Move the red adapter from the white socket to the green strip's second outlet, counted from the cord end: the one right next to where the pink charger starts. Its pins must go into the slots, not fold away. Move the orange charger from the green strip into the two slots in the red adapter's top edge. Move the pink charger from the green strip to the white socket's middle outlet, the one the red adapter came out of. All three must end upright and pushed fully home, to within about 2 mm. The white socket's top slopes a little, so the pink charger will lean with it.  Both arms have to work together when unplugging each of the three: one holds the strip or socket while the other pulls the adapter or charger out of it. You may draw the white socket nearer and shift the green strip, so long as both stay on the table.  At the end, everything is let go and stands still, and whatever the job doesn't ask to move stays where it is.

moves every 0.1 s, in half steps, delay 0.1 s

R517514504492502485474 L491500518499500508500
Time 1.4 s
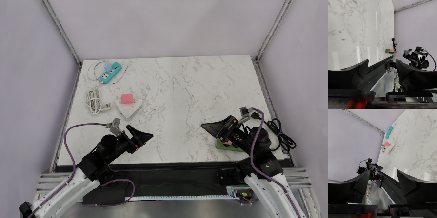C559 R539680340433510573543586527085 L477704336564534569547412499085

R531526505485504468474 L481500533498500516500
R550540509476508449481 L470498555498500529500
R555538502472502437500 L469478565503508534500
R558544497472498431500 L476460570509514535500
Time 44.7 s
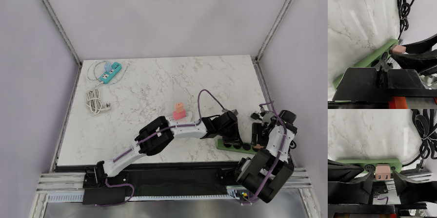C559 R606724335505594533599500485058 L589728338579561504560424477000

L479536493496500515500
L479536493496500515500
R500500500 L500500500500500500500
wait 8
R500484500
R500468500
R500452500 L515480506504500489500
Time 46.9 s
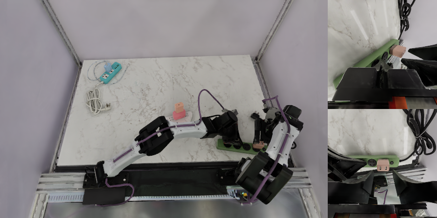C559 R606715334504595531599500485058 L588728338578563504562425478000

R505480505 L504442499
R505482505 L506442501501502494500
R503488504 L506442501503502493500
R500496502 L508444501503502491500
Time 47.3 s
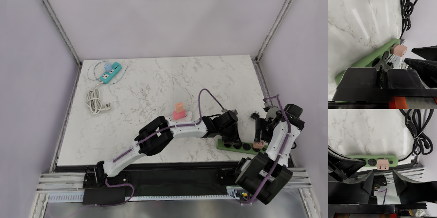C559 R607713335506594532599499485058 L587728337576565504564427479000

L512444502504502489500
L519444503504500485500
L523444507506500483500
L523446507506500483500
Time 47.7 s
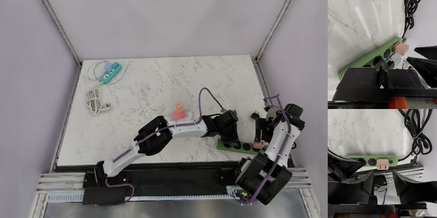C559 R607713335505595532599499485058 L586727337574567503566428479000

L521456507504500483500
L517470506504500487500
L511488504501500492500
L505502503
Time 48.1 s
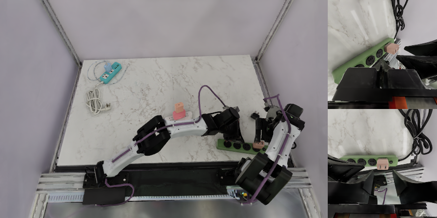C559 R606713335505595532599500485058 L589721338579562505561424477000

L502508500
L500510500
L498510500
L498512500
